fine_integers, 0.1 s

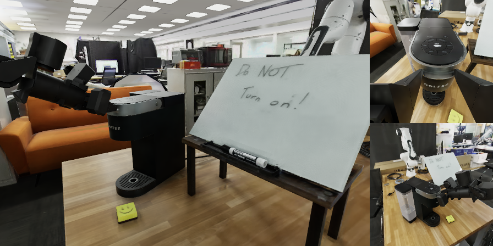R 478 99 299, 88 18 -43, 20 -98 0, 48. Camera 248 -476 416, 65 71 -28, 73 -68 -1
47800,9874,29870,-25594,-2636,-16093,4835

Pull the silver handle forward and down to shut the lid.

47801,9874,29871,-25593,-2635,-16095,1418
